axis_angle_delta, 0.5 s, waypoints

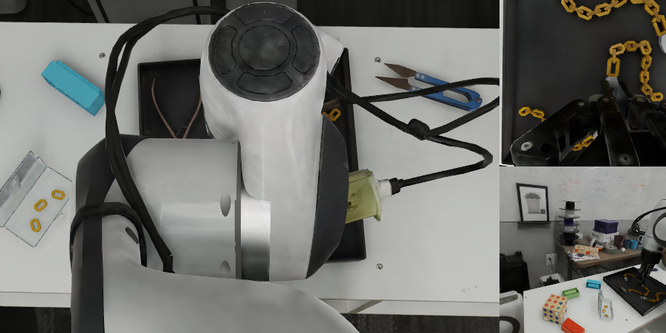R 638 14 32, 2 2 -100, -27 96 1, 13. Camera 448 5 858, 22 2 -98, 1 -100 -2

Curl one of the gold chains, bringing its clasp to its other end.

position: 2.0 1.5 -1.0; rotation: -0.04 0.04 1.00 27.7; gripper: 0.0
